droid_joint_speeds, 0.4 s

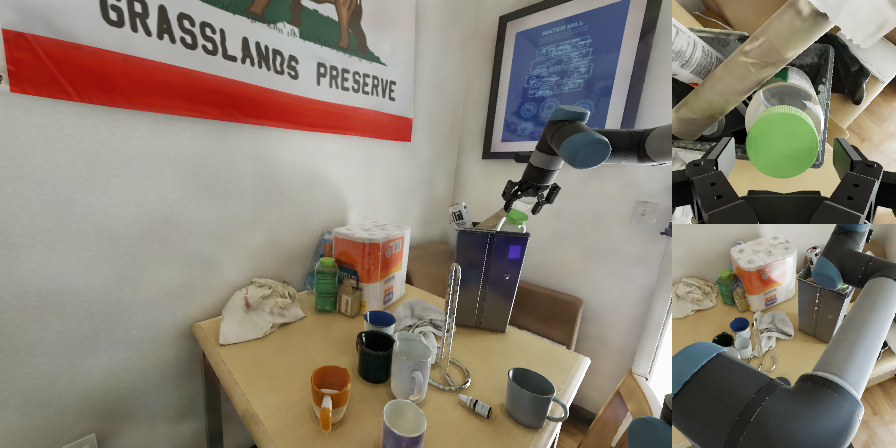R joints -232 -84 87 -119 -85 -6, 514 -404 429, 33 -29 -90, -70 -71 -3, 72. Camera 196 585 540, 76 -61 -20, -62 -78 4

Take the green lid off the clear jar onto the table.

[0.01, 0.04, 0.02, -0.06, 0.00, 0.01, 0.15]
